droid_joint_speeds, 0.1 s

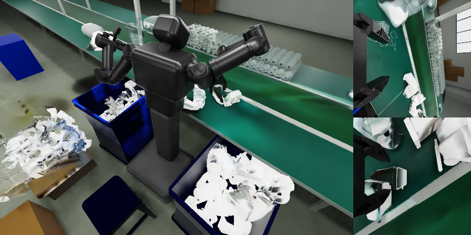R joints 50 -142 -38 -123 -136 48 -36, 345 -215 66, 13 -12 -98, 70 -69 18, 82. L joints 24 34 75 -121 3 49 -96, 264 555 215, 73 -38 -57, -46 -89 0, 94. Camera -641 -521 847, 56 39 -73, 57 -82 0

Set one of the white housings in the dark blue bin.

[0.28, -0.03, 0.04, 0.12, 0.24, -0.16, 0.04, 0.12, 0.00, 0.00, 0.00, 0.00, 0.00, 0.00, 0.00, 0.00]
